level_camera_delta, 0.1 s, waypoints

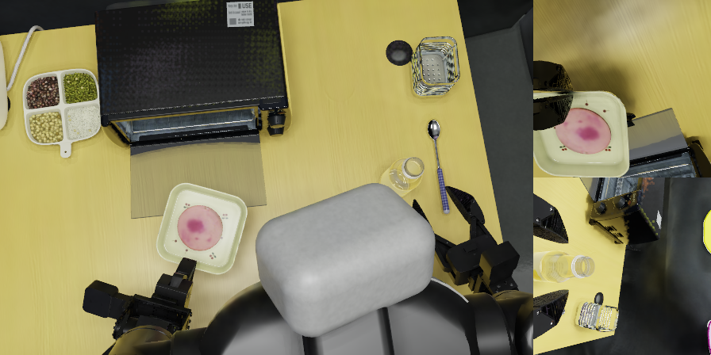R 295 1127 169, -34 42 84, 93 0 37, 59. L -143 1219 49, 13 87 47, 24 -49 84, 3. Camera 1339, 0 98 18, 100 0 0

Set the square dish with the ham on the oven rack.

R500500500501500500501 L500500510498505501497
